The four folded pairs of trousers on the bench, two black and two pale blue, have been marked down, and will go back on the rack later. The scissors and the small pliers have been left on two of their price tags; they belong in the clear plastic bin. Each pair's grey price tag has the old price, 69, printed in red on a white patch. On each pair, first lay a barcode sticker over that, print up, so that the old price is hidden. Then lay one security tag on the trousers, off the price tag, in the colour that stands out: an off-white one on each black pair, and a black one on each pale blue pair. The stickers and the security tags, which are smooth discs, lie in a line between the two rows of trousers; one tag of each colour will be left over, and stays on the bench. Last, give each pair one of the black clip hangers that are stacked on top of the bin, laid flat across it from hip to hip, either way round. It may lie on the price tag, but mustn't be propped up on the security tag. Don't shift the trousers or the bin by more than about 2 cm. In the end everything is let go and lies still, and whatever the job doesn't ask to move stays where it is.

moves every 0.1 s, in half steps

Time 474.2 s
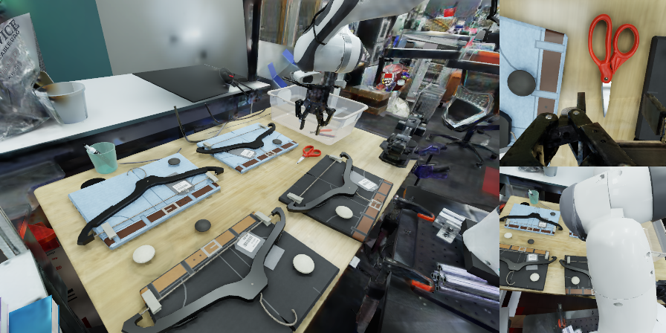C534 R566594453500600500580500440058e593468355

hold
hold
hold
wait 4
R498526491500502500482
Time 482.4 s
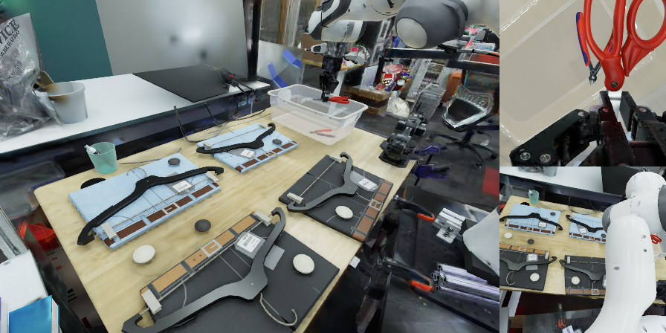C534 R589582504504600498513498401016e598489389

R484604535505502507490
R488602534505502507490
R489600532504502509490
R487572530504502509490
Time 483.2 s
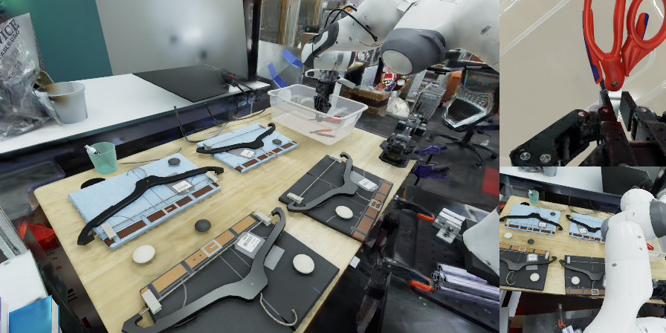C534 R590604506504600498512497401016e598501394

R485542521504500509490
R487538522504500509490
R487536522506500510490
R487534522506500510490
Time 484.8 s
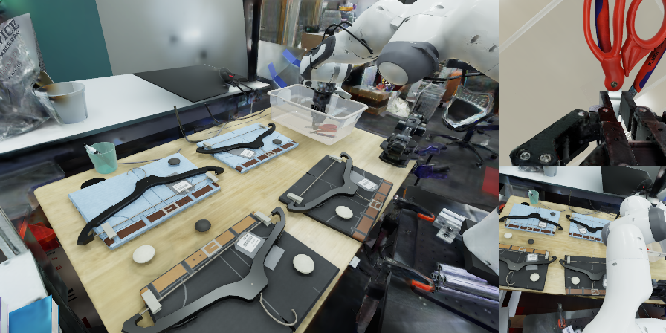C534 R588614508501600500511500401016e599507397

hold
hold
hold
hold
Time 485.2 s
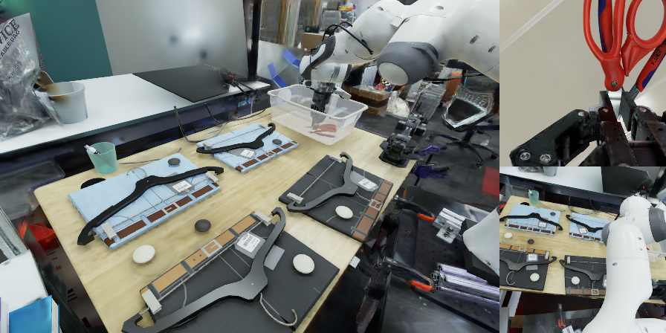C534 R588614509500600500512500401016e599507397

hold
hold
R500500498500500500530
R500500498500500500530
R500500498500500500530
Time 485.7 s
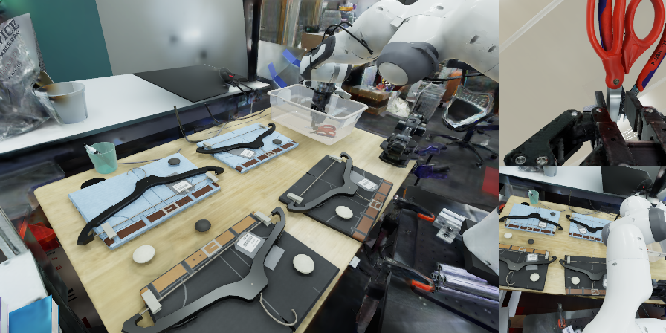C534 R588614509500600500512500401030e599507397

R500500498500500500520
R500500498500500500511
hold
hold
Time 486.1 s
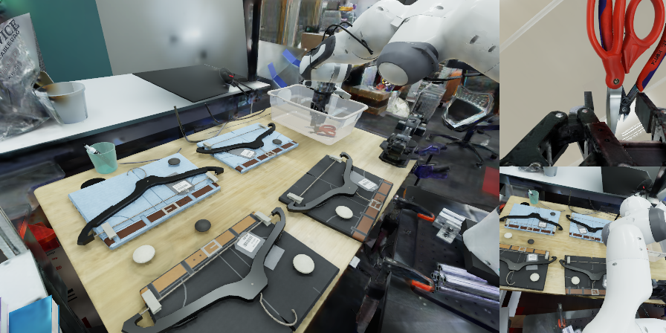C534 R588614509500600500512500401046e599507397

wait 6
R500472498
R500442498
R500414498
R502394492
R502384482
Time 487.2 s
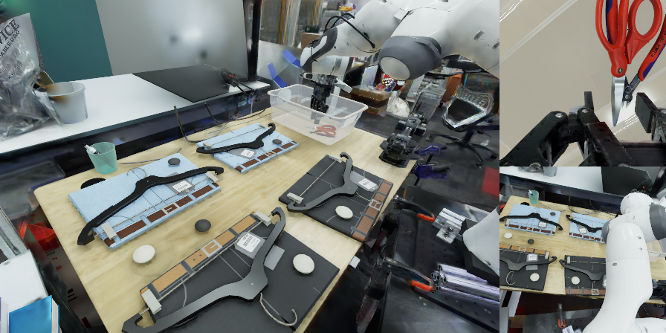C534 R587605511500600503512503401046e598503396

R506384475492500498500
R507386469492500498500
R507390467493500496500
R504392462493500496500
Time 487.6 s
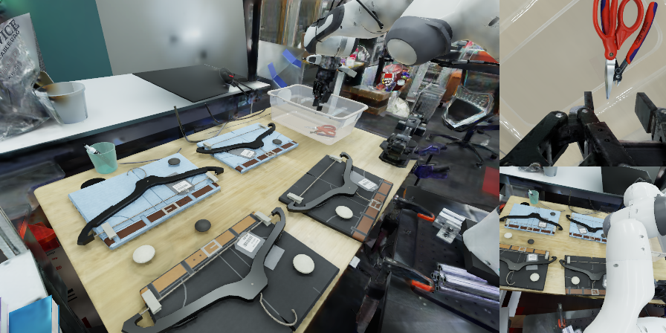C534 R586589510499600503513503401046e599495392

R501394457493500496500
R493398449493502496500
R488402444493504496500
R478410435493504494500
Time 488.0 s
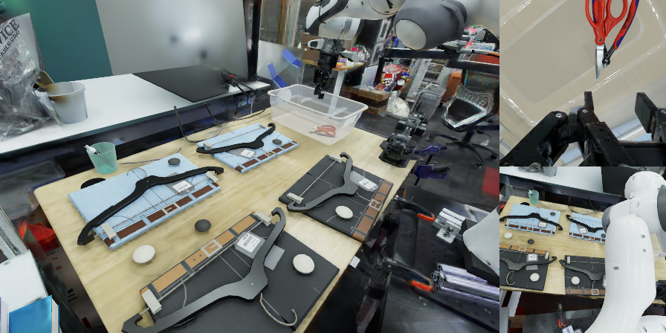C534 R582576506498600503515503401046e598488388

R471418430493506494500
R467430429495506495500
R470444432495506495500
R479454438493508494500
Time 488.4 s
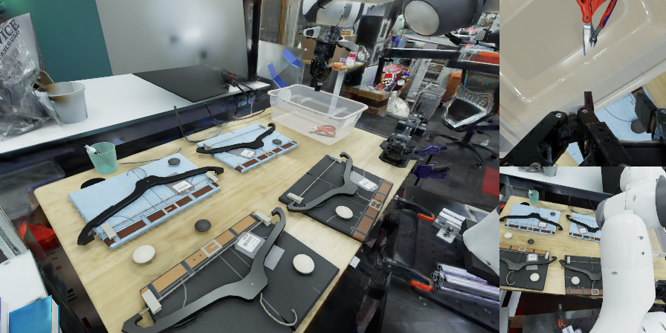C534 R576567500498600503516503401046e596482381

R495466452493508494500
R501470459493508494500
R504472466495508495500
R502472466495508495500
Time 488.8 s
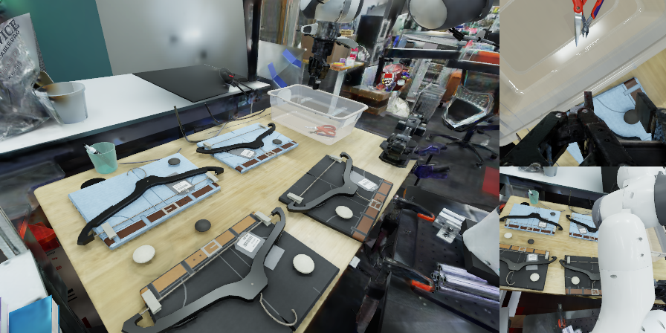C534 R572565495498600502515503401046e595479377

R501472467495506495500
R501472467495506495500
R503474470495506495500
R505474470495508495500
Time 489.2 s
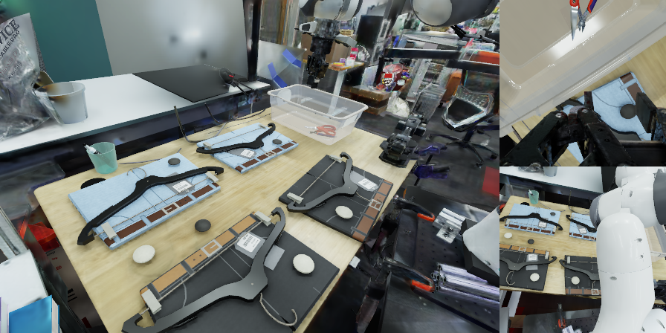C534 R570563493498600502516503401046e595478375

R504474472495508493500
R508476475495508493500
R511478478495506493500
R515480481495506495500
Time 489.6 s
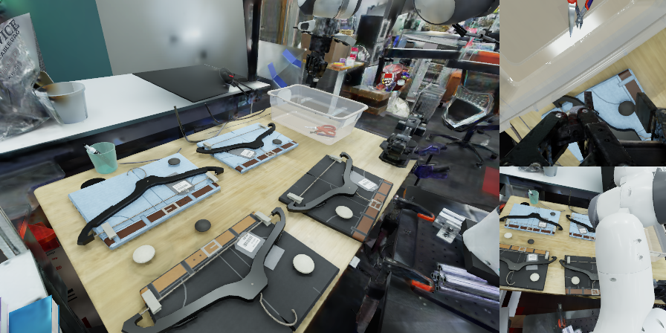C534 R568562491498600502516503401046e595477374

R516482483495508495500
R516482483495508495500
R514482485495506495500
R511484486497506495500
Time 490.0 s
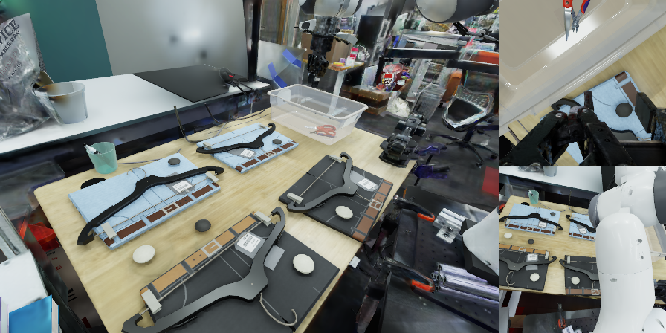C534 R570562491499600501514501401046e595477374

R506488491
R503494495
hold
hold
